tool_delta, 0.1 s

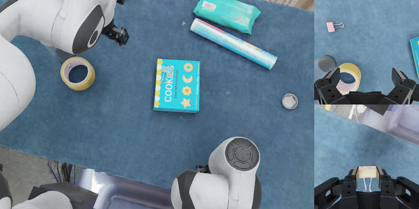R 173 1008 -1, 1 99 -10, -99 -1 -13, 29. L -148 895 371, -2 100 2, 92 3 -40, 85. Camera 1086, 0 98 19, 100 0 0

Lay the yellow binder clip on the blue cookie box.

R477508469498501499471 L476472484498498505501
